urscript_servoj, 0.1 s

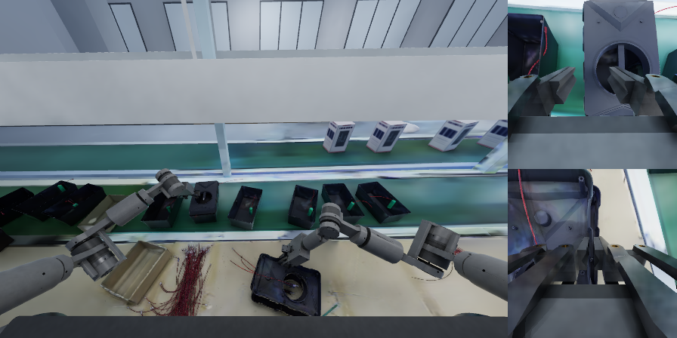R joints 129 -72 -134 -95 46 83 -7, 414 -117 102, 11 33 -94, 95 -30 0, 7. L joints 51 77 -62 -74 -14 81 -49, 743 380 168, 45 4 -89, 9 -100 0, 48. Torso joints 147. Base. Camera 105 1 901, 77 1 -64, 0 -100 -1
servoj([2.2484, -1.2636, -2.3347, -1.6567, 0.8017, 1.4478, -0.1136]) # right
rq_move(230) # right
servoj([0.8897, 1.3473, -1.0751, -1.2986, -0.2481, 1.4052, -0.8465]) # left
rq_move(89) # left
set_torso([0.147])
set_base([0.000, 0.000, 0.0000])

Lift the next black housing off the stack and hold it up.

servoj([2.2484, -1.2655, -2.3352, -1.6553, 0.8006, 1.4462, -0.1140]) # right
rq_move(255) # right
servoj([0.8916, 1.3420, -1.0784, -1.3340, -0.2501, 1.4373, -0.8507]) # left
rq_move(83) # left
set_base([0.000, 0.000, 0.0004])
